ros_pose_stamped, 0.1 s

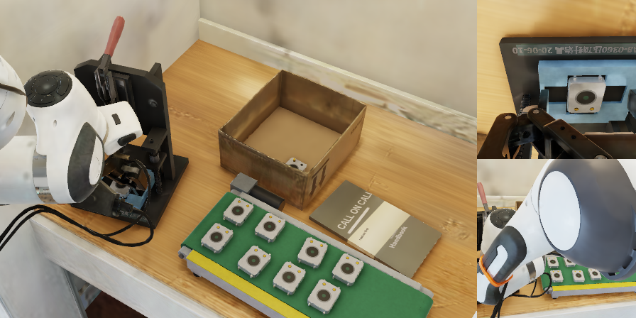R 587 227 52, 29 10 -95, -31 95 0, 81. Camera 149 -369 899, 54 40 -74, 59 -81 0
pose: {position: {x: 0.5870, y: 0.2267, z: 0.0525}, orientation: {x: -0.157, y: 0.975, z: 0.025, w: 0.155}}
gripper: {position: 0.0812}

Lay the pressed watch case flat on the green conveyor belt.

pose: {position: {x: 0.5895, y: 0.2274, z: 0.0467}, orientation: {x: -0.158, y: 0.976, z: 0.024, w: 0.150}}
gripper: {position: 0.0624}
